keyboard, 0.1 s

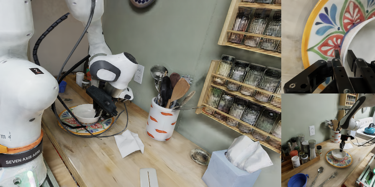R -119 464 740, -31 94 15, -81 -35 47, 20. Camera 513, 7 38 92, 98 -18 0

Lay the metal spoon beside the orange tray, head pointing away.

> z13
